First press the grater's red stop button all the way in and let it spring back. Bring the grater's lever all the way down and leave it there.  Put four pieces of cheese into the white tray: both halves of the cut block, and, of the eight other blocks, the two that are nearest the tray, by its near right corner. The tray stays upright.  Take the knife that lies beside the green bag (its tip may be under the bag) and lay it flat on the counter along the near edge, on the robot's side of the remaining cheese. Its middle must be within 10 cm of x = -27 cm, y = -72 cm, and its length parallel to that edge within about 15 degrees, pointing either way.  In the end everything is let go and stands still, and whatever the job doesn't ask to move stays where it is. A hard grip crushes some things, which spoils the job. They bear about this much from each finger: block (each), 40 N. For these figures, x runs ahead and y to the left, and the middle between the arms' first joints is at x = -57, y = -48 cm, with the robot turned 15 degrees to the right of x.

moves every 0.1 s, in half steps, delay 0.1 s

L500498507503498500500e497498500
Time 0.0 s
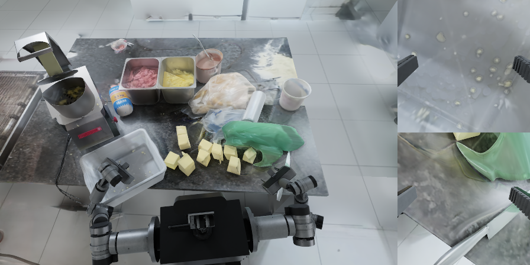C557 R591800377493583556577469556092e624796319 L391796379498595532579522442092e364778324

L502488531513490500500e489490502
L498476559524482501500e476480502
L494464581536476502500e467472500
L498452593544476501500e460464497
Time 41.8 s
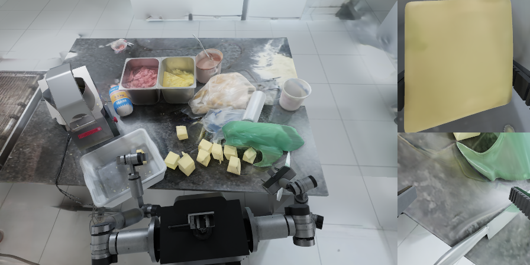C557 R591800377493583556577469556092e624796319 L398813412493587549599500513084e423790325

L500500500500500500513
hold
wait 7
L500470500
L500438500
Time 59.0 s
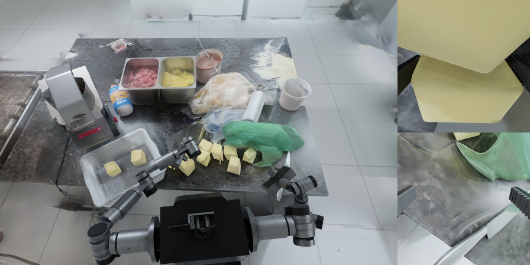C557 R591800377493583556577469556092e624796319 L455814405468594510468499405071e428751354

L500500500500500500460
L500500500500500500460
L500500500500500500460
L500500500500500500460
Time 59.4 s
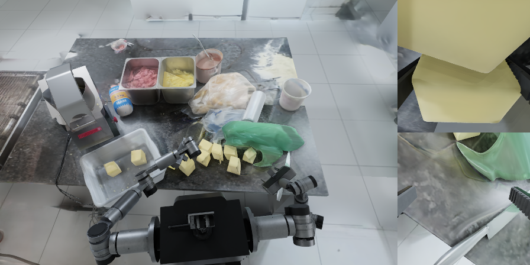C557 R591800377493583556577469556092e624796319 L455814405468594510468499405069e428751354

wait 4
L500498503
L500496507
L499492514
L501486518e523500492
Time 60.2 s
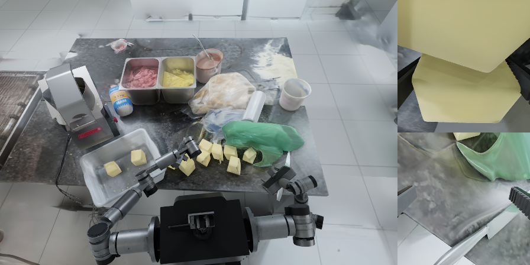C557 R591800377493583556577469556092e624796319 L455814406468594509468498405069e429749354

L502474534498500489490e516484499
L504466548494500478490
L501450548494500478490
L501440538494498481490
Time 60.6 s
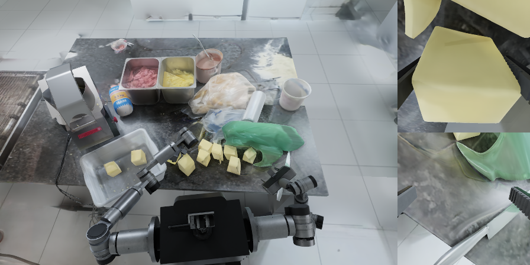C557 R591800377493583556577469556092e624796319 L455808415479598505468498405069e431742355

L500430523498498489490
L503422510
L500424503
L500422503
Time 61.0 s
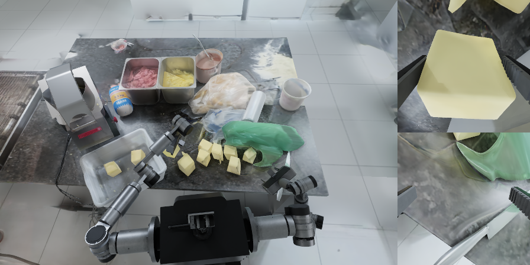C557 R591800377493583556577469556092e624796319 L455792418484599505469500405057e431730356

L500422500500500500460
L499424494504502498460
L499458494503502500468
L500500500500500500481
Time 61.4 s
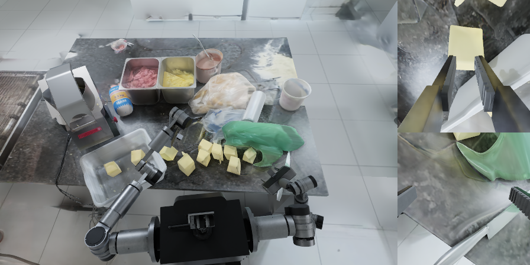C557 R591800377493583556577469556092e624796319 L454778417484598507468502405003e434726356

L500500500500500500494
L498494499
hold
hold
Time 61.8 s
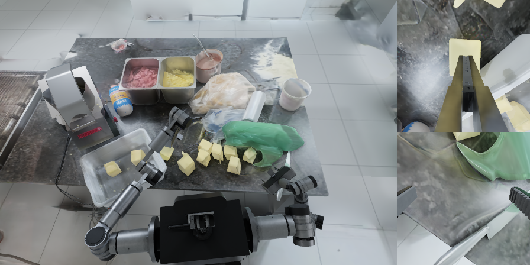C557 R591800377493583556577469556092e624796319 L455779417485599507468502405000e434726355

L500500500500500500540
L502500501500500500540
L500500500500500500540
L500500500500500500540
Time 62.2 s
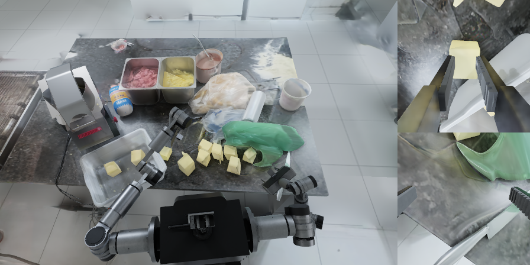C557 R591800377493583556577469556092e624796319 L455779417484599507468502405034e434726355

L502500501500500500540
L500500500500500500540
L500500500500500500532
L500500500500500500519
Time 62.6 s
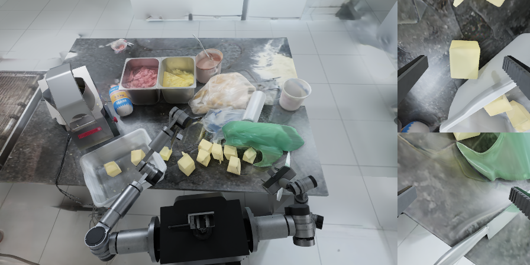C557 R591800377493583556577469556092e624796319 L455779417484599507468502405086e434726355

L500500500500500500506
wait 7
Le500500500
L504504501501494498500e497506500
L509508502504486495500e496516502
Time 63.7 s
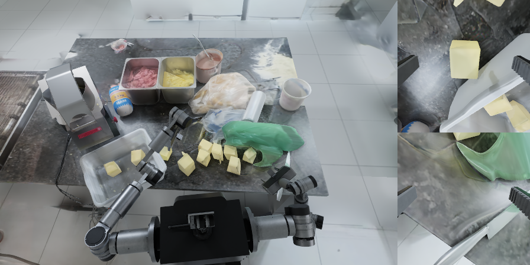C557 R591800377493583556577469556092e624796319 L455779417484599507470502405091e434727355

L512512501506482492500e493526502
L514518501507478490500e490534503
L514522501507472490500e489536502
L517524498508468489500e489538502
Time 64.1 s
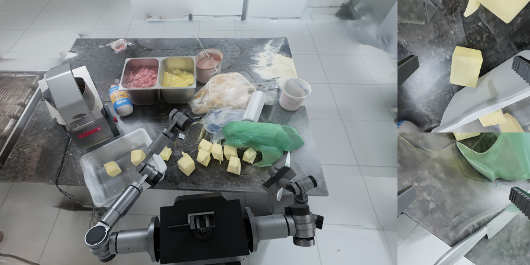C557 R591800377493583556577469556092e624796319 L458781418489599511487509401091e433733356

L521524496508466486500e487544500
L522528491506464485500e487546498
L522528487506462485500e486550495
L523530482505462484500e486552492
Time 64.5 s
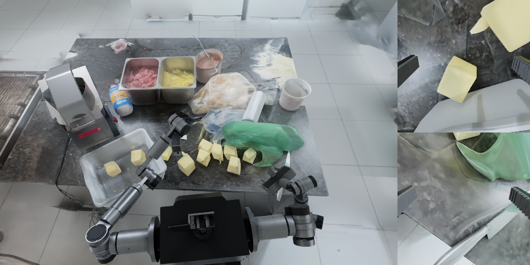C557 R591800377493583556577469556092e624796319 L463786416497599515516515402091e430742355

L524530481503462482500e487552490
L524530478502462481500e486552489
L523528472502462481500e485554486
L522526471502464481500e486552485
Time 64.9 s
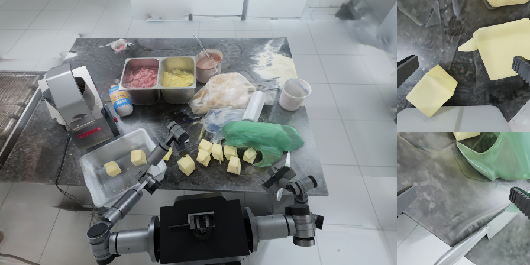C557 R591800377493583556577469556092e624796319 L469792411507598518549512414091e427754352

L520524470499468482500e486546485
L518520469498470483500e489540484
L516518472496474485500e491536486
L514516475497478488500e492530487
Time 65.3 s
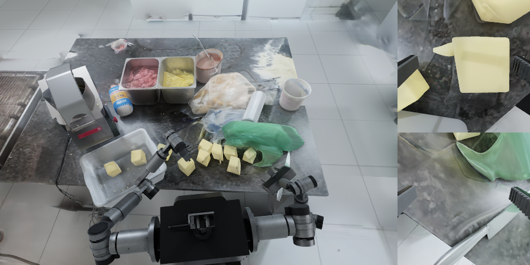C557 R591800377493583556577469556092e624796319 L472796406514597519566505425091e425761350

L510512477497482490500e494526488
L509508482498488493500e494518491
L506506489498492496500e496510495
L501502496e500506497
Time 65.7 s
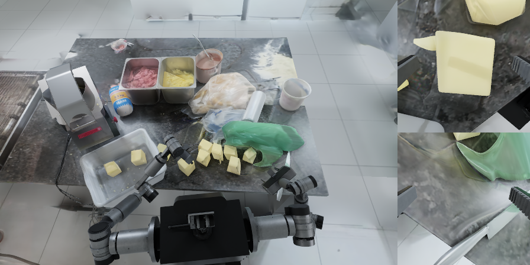C557 R591800377493583556577469556092e624796319 L474798402518597519573500432091e424765348

hold
hold
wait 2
L500532503e494518491
L502594504e482548474
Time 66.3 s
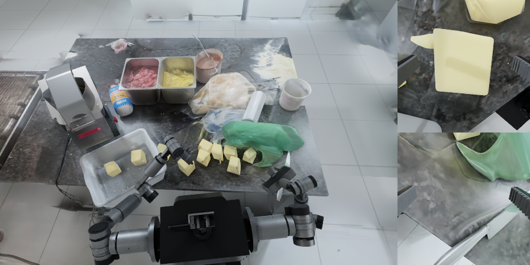C557 R591800377493583556577469556092e624796319 L475800402518597519573500432091e423768347

L502608501e478554469
L500558497e489530482
L498512499
hold
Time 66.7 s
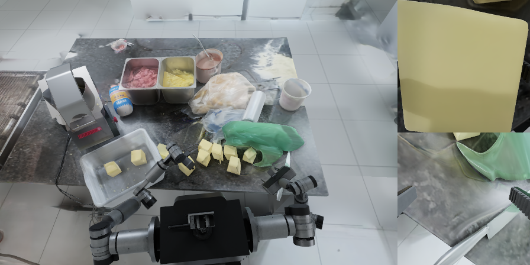C557 R591800377493583556577469556092e624796319 L475814401518597518573499432091e421774343

hold
hold
L500500500500502500460
L500500500500502500460
L500500500500500500460
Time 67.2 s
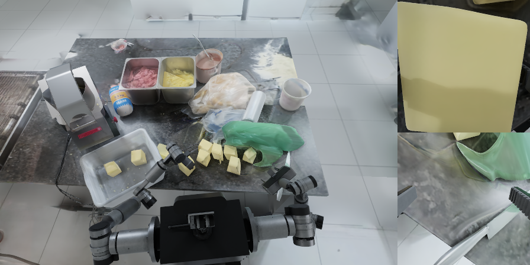C557 R591800377493583556577469556092e624796319 L474814402517597518573500432075e421774343

L500500500500500500460
L500500500500500500460
L500500500500500500460
hold
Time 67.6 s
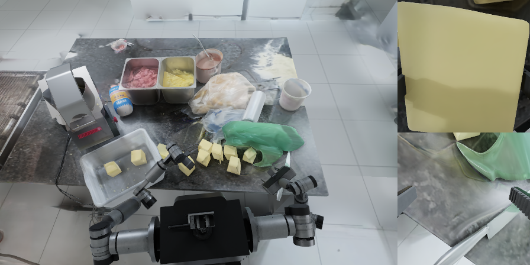C557 R591800377493583556577469556092e624796319 L474814402517597518573500432074e421773343

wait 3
L500492500
L500484500
L498456499
L497432498
L498422499
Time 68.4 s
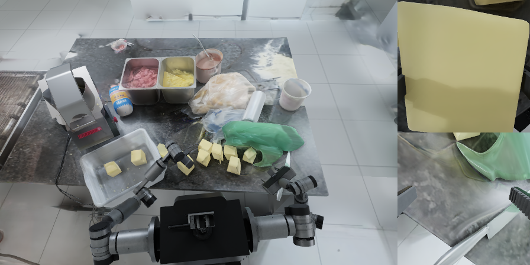C557 R591800377493583556577469556092e624796319 L473807401517597518573500432074e422770346

L497422500
L481416506500490500490
L466408512500480500490
L453402520503472500490
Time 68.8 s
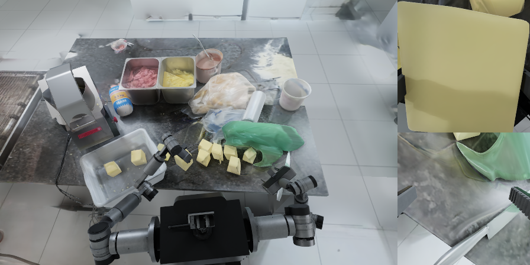C557 R591800377493583556577469556092e624796319 L469789402515597518578499437074e424760350

L443402522503468500490
L439402524500466500490
L439402524500466500490
L466440515503480500490
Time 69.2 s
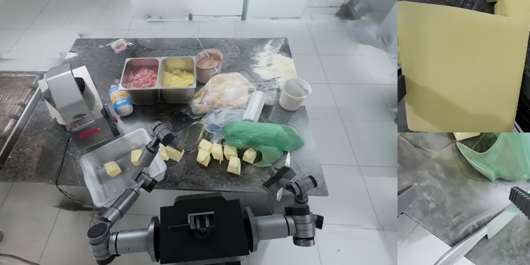C557 R591800377493583556577469556092e624796319 L457769407510597521591499458074e423750355

L491480506
L500500500
hold
hold
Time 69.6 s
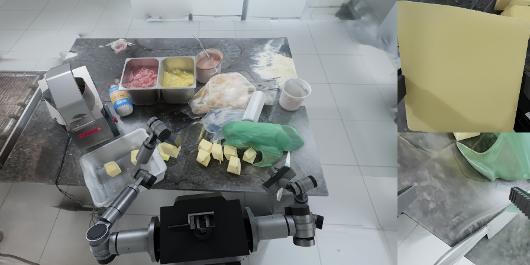C557 R591800377493583556577469556092e624796319 L456767407510597523592500461074e423746356

hold
L492500501498498499490e492500501
L470502500498490496490e469506504
L442504497500482493490e438516506
L414506491502476491490e408524503
